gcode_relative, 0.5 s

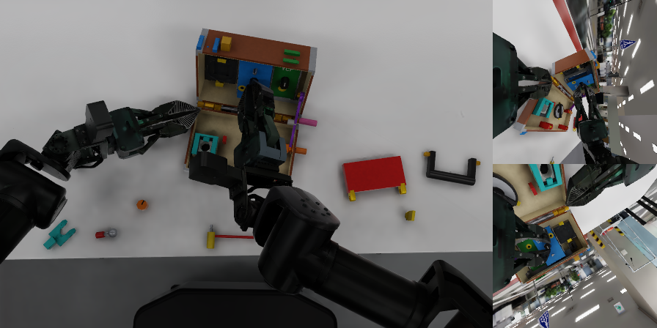R 578 -21 96, 96 8 -28, 28 -54 79, 17. L 544 93 36, 40 -86 -32, -91 -42 -1, 0. Camera 303 -1 843, 17 -1 -98, 2 -100 2

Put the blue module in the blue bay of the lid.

T1 G91 G1 X4.6 Y-0.1 Z-1.6 A0.1 B-0.5 C0.4 S0.0
